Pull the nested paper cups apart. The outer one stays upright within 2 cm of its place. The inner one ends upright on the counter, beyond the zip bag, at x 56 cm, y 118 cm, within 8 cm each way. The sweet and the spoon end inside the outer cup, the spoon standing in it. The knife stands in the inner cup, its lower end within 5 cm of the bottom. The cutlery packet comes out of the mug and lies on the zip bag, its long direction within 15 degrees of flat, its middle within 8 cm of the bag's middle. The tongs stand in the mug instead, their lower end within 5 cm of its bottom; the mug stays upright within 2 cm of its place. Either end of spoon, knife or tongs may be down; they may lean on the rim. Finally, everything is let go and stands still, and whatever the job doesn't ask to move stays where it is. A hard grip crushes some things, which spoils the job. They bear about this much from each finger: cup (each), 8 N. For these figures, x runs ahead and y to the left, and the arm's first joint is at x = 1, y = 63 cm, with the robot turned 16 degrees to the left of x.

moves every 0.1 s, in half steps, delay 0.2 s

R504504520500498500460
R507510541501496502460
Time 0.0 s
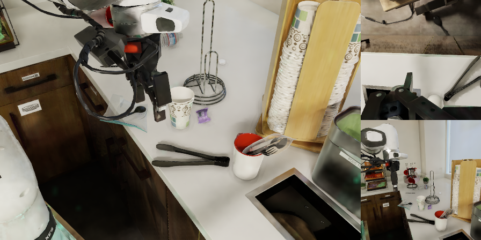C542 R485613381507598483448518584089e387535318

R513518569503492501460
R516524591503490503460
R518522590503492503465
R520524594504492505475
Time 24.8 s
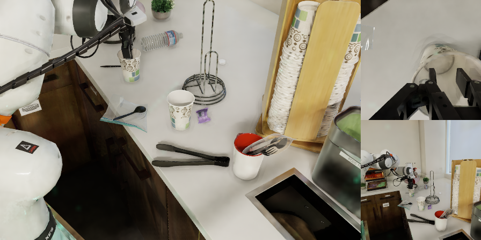C542 R449674530500600500497500600034e435570416

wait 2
R500494500
R500486500
R500468500
R500454500
R497428497499498498500
R496406495498496495500
R467418506499494487500
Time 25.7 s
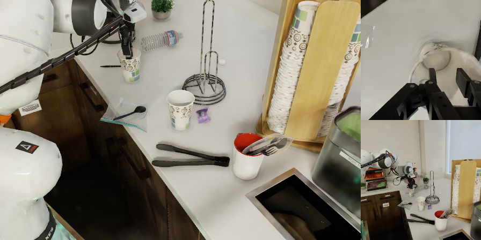C542 R450670531500600501497499600034e435569416

R441436515501490482500
R423462523500490480500
R414502527498490477500
R419530529499490474500
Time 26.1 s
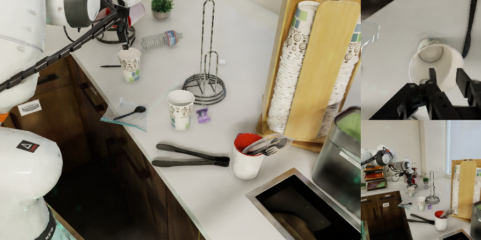C542 R446657532506600503494498600034e432564414

R426546535501490471500
R452544534502492479500
R457554541502492479500
R460560548506490478500
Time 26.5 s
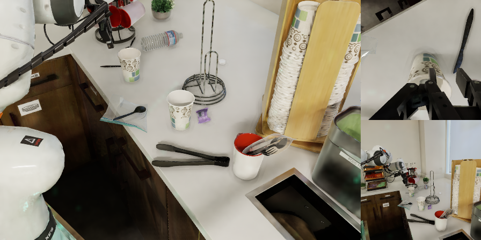C542 R432659534517598503488500599034e424565415

R463558551506492480500
R456568554506490478500
R454572555506490478500
R467558549505492482500
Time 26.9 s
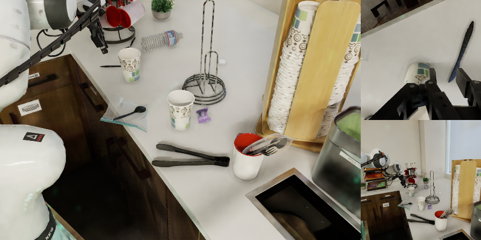C542 R426666536526596504484501599034e418570418

R474558546506492484500
R482554543507494486500
R489546540506494489500
R491544539506494489500
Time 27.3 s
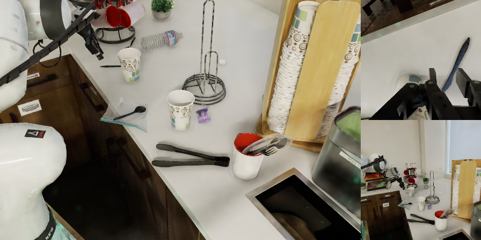C542 R421674539534594505480501598034e413578421

R492542536507494490500
R493538534505496491500
R493532529506496493500
R495528528506496493500
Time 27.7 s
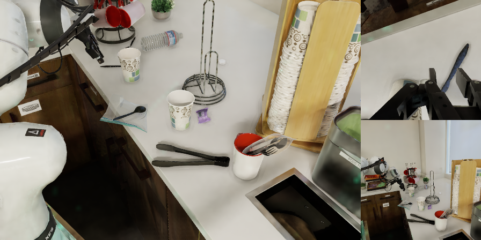C542 R420679541537592507478502598034e411583422

R496526526504496494500
R496526526504496494500
R495522524504496494500
R495522524504496494500
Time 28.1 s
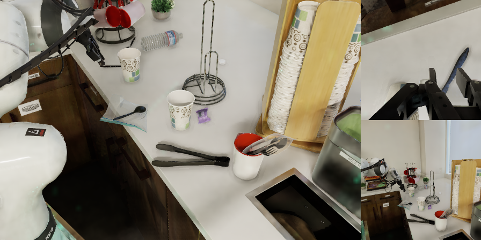C542 R420682542539592508478501597034e411586423

R496522521505496496500
R494520522505498496500
R495516519
R494514520
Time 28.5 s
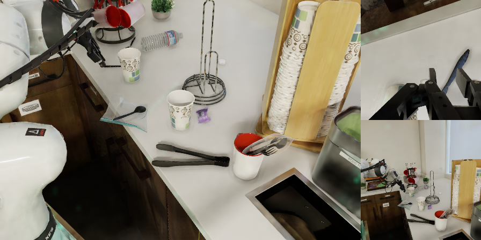C542 R421684543540591508477502597034e411588423

R494512520
R491510519
R493510518
R492510517
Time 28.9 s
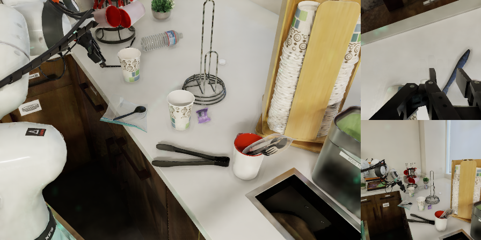C542 R421685543540591508478501597034e410589424

R494506516
R497500512
R500494509
R502494504
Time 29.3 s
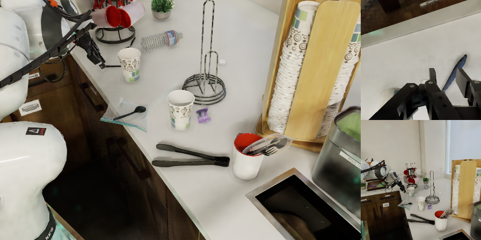C542 R420687544542590509476501597034e409592424

R502494499
R500498496
R499500494
R501502493
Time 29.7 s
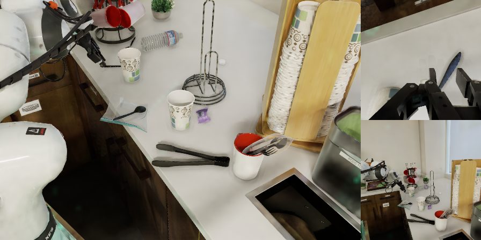C542 R420686546542590511476499597034e409593424

R501502493
R501502493
R499502494
R499502494
R497502493
R498500495
R498498495
R498496496
R498496496
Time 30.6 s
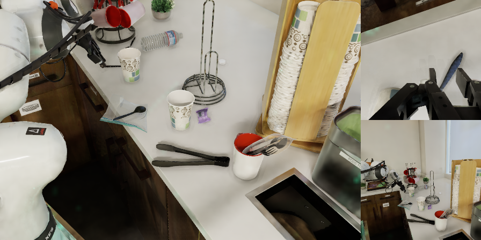C542 R420686546542590510477500597034e409593424

R498496496
R501500497498498501539
R504504498498498501539
R506510499498496501537
R509514500498496501526
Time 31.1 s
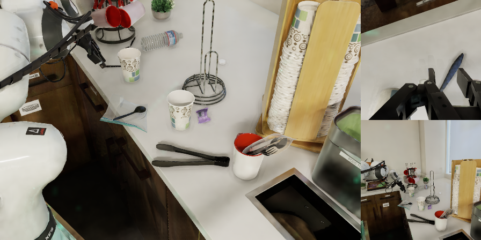C542 R420687545542590510477500597041e409593424

R508514503498496501517
R507516506498494501507
R506518508
R504520509
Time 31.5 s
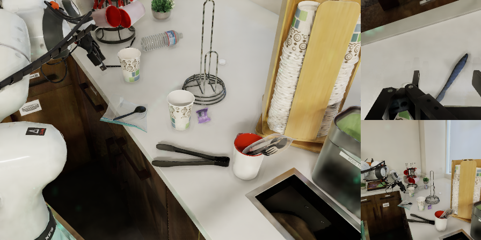C542 R421688545542591509476501597073e410593424

R504524509
R505528511
R503526512
R505526515
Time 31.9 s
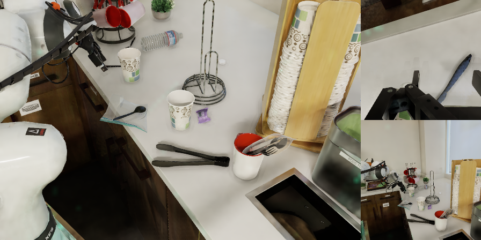C542 R422689544541591508475502597073e410593424

R504524518503496501500
R504524520504494500500
R503522523505494502500
R503522523505496502500
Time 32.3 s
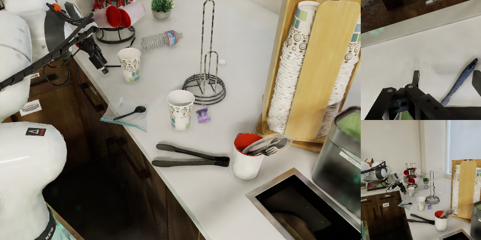C542 R423691543542591507475504597073e410594425

R503520521
R503520521
R501520522504496500500
R501518522504496500500
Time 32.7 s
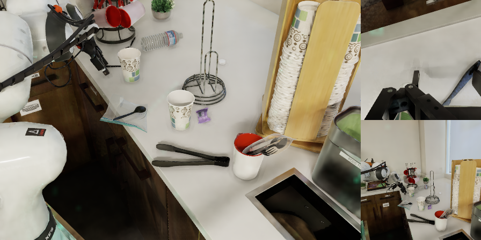C542 R424692543541591508475503597073e411595425

R501518522504496500500
R501518522
R501518522
R500518520
R499518518
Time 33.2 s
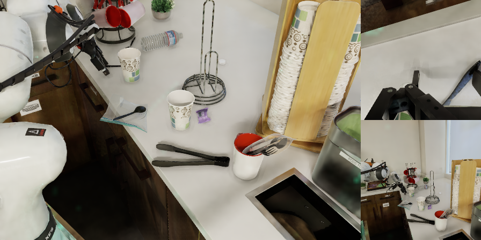C542 R424693544541591508475503597073e411596425

R500500500500500500500
R500500500
hold
hold
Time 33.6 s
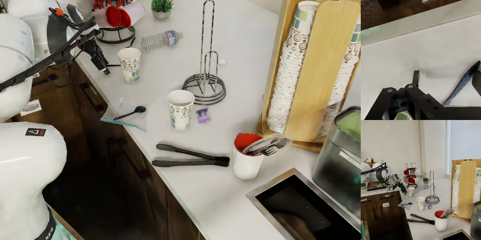C542 R424693545541591509474502597073e411597425

R499496498500498500512
R500494500500498500512
R499494503503496501510
R498492510504494500500
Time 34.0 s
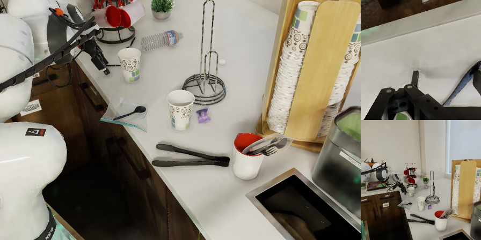C542 R424693545541591509474503596080e411597425

R497490512504494500500
R497490512504494500500
R498490510504496500500
R498490510
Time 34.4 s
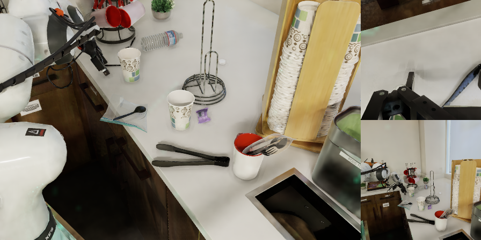C542 R423694545541591510472502596085e411597425

R499490507
R501488506
R501488506
R501488506
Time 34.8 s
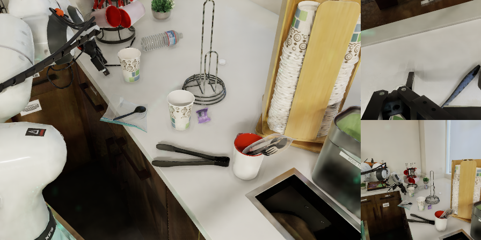C542 R423694545540591510471502596085e411597425

R502488504
R501488502
R502490499
R501490497
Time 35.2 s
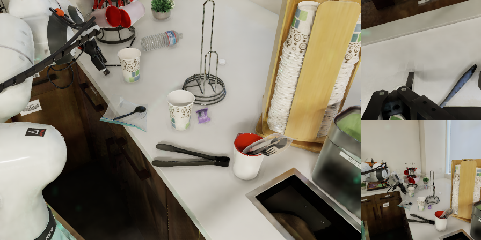C542 R423694546540591512471500596085e411597425

R501492497
R501494497
hold
hold
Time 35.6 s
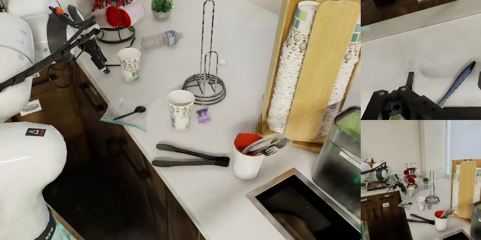C542 R423693547540591512470500596085e411596425

hold
hold
hold
hold
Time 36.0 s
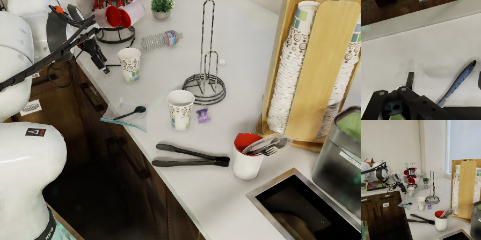C542 R423692546540591512470501595085e411596425

hold
R499502503
R498502505
R499506507
R500508509
R502510510
R505514511
R503516512
R503518512
R502520510
R502520510
R502518510
R502516510
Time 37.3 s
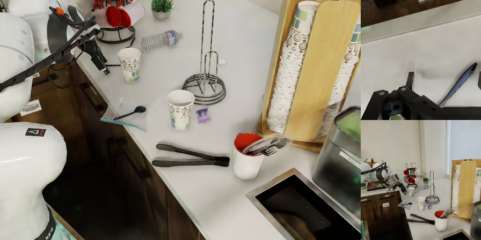C542 R423693546540591512470501595085e411596425

R502516510
R502516510
R502514510
R502514510
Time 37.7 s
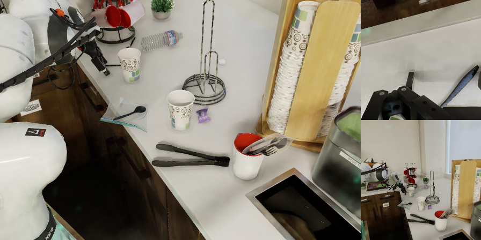C542 R423694546540591512470501595085e411597425

R502514510
R502514510
R502514510
R501514508
R500500500
R500500500
hold
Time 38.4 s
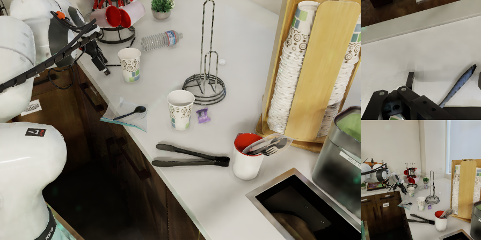C542 R423694547541591512471500596085e411599425

hold
R500498500500500500460
R502498499500500500460
R502496499500500500460
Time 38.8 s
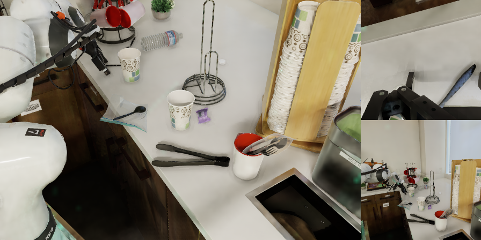C542 R423694547541591512471500596084e411599425

R501502497500500500460
R500498496498500501460
R499496494499500503460
R499492492499500503460
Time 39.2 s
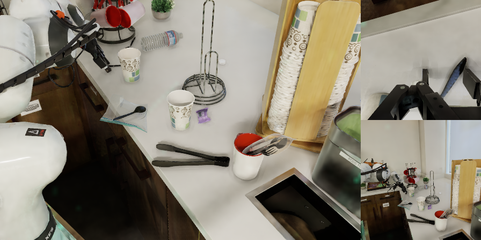C542 R424692548541590513471500596046e411598425

R499492492499500503470
R497494493499500503480
R497494493499500503490
R497494493499500503490
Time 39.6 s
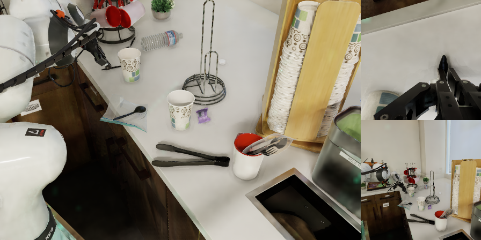C542 R424692548542590513471500596011e411598425

R497494493499500503490
R497494493
R497494493
R497494493
R497494493
R497494493
R497494493
R494486492
R494478492
R492458491499500507490
R487440490499500513490
R489404490498502525490
R491376489496502537490
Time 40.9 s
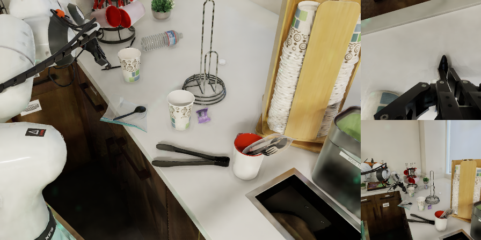C542 R424691548541590512471500596011e412597425

R496354482494504546490
R501346471494504551490
R504350463493504553490
R502360455493502553490
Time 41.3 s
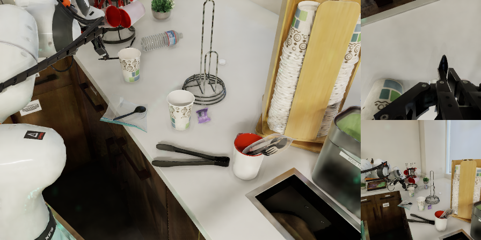C542 R424678548526596511474496596011e417588424

R503370453492502552490
R505378452492502552490
R509384450494502551490
R512388453495502553490
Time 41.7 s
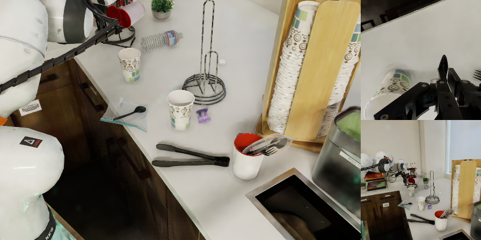C542 R426659545500600508479492597011e427576420

R518392451497502552490
R522394451497502552490
R525398448497502552490
R527400447497504552490
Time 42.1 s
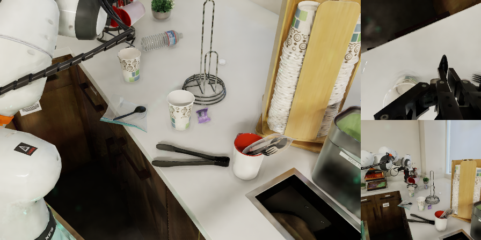C542 R429645540474596506484490598011e436570416

R525408448497504547490
R526416449498502545490
R522430451498502540490
R518440453498502536490
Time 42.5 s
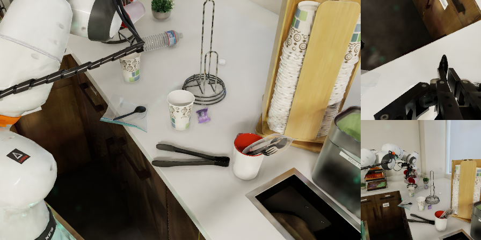C542 R434633533451587505490489599011e445567412

R517458453498502531490
R514472457499502527490
R506480464499500518490
R505488472499500513490
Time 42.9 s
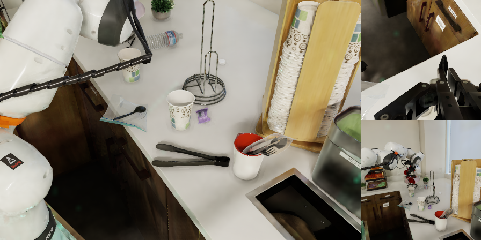C542 R438627528436576505493488599011e452567409

R504490479500500511490
R503490481500502511490
R507492486500502511490
R510494487500502511490
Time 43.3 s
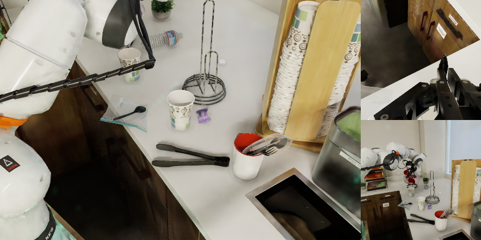C542 R440628525430572504495489599011e455566407

R509492490501500508490
R505494496501500508490
R501498497502500505490
R500496500
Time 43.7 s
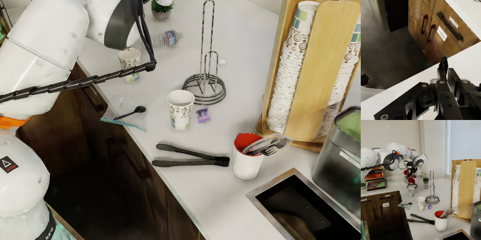C542 R441629523428569504495489599011e456567406

R500492500
R501488502
R501486502
R501486502
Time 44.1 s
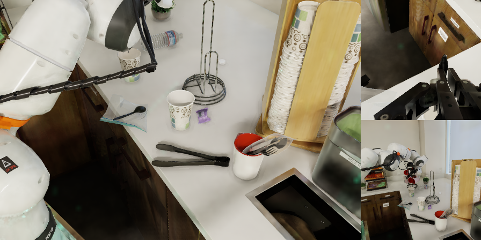C542 R441630523427569504495490599011e457567406

R501486502
R503488501
R504490500
R502492499
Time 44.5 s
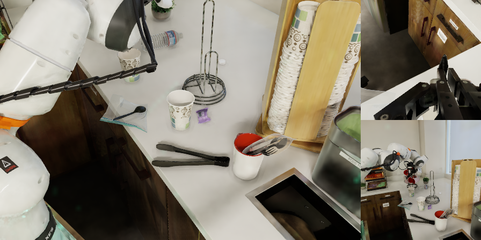C542 R441629523427568504495489599011e457567406

R502494499
R499496498
hold
hold
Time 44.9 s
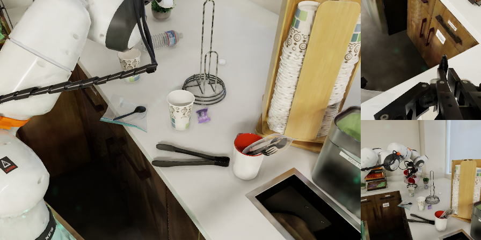C542 R441628523426567505496488599011e457567406

hold
R499504498
R499504498
hold
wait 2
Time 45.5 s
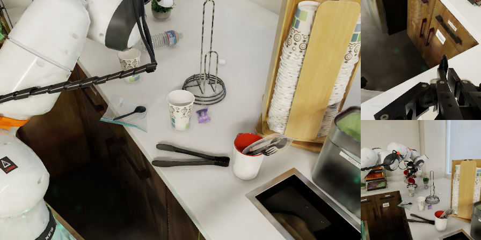C542 R441628523426567505496488599011e457567406

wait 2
R503516501502498499490
R503532503503498501490
R504552505507494501490
R506568508510492502490
R507580512511490504490
R507586516511490506490
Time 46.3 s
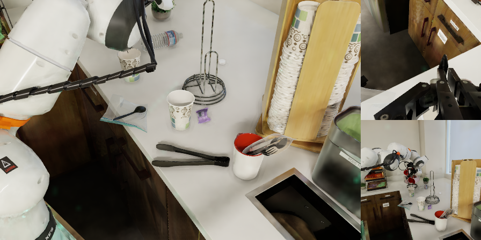C542 R441631522426567504494487599011e457567406

R510588518511494504490
R511584521508496503490
R511562519
R510554518
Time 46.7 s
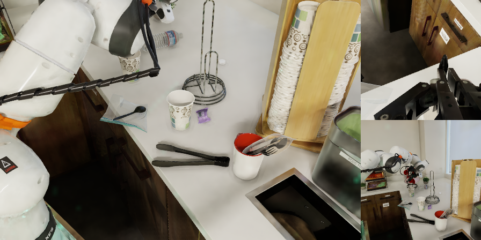C542 R441642522425566503489483598011e459571408

R511548519
R511540521
R511540519
R509540520
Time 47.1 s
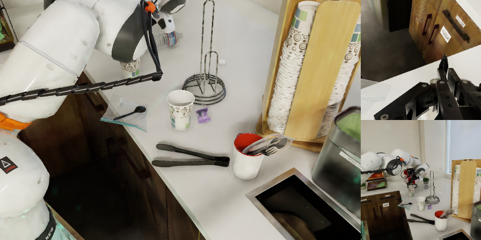C542 R441649522424565503489483598011e460574409

R509538520
R509532520
R509532520
R510532522
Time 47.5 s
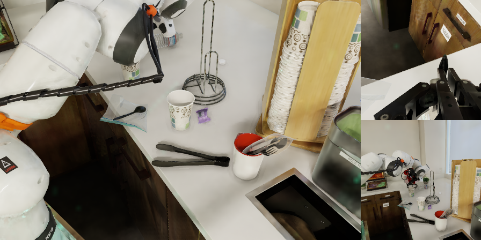C542 R442652522424564503489482598011e460576409

R510532522
R509532520
R509532520
R509526520
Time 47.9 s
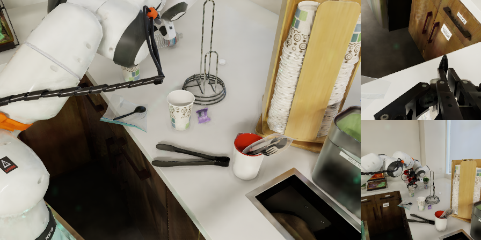C542 R442655522423564503489482598011e460577410

R509522520
R507520521
R506518519
R506518519
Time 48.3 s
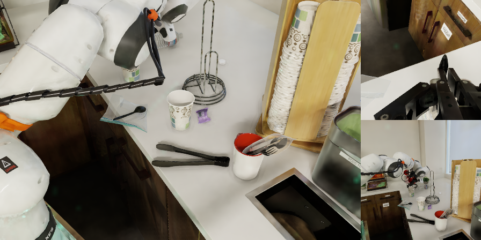C542 R442656522423564503489482598011e460578410

R507516516
R507508516
R507500512
R508494508
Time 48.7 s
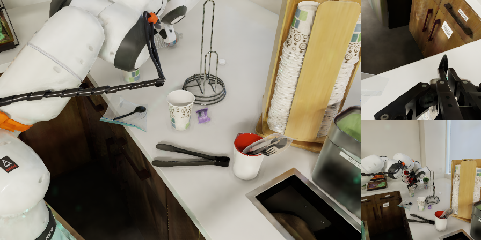C542 R442659524424565503489482598011e460581411

R505492502
R501494497
R498496495
R497498493
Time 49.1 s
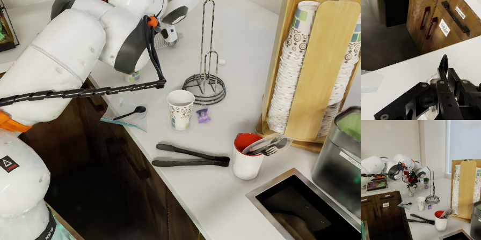C542 R443659526425565505489481597011e460582412

R497498493
R497498493
R497498493
R497498493
R497498493
R498498495
R498498496
